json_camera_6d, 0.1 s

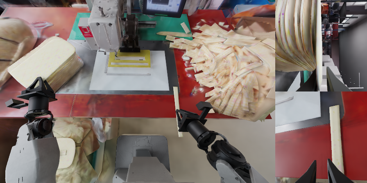R 196 94 452, -21 -43 88, 95 13 29, 17. L -425 -51 426, -27 -90 34, 1 -35 -94, 13. Camera 516, 0 -35 -94
{"right": {"position": [0.196, 0.094, 0.452], "rotation": [0.241, -0.893, -0.380, 0.949, 0.133, 0.287], "gripper": 0.017}, "left": {"position": [-0.425, -0.051, 0.426], "rotation": [-0.962, 0.251, -0.105, 0.011, -0.351, -0.936], "gripper": 0.013}}

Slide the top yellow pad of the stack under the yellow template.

{"right": {"position": [0.188, 0.083, 0.445], "rotation": [0.332, -0.866, -0.374, 0.903, 0.177, 0.391], "gripper": 0.023}, "left": {"position": [-0.426, -0.055, 0.426], "rotation": [-0.963, 0.250, -0.104, 0.010, -0.351, -0.936], "gripper": 0.000}}
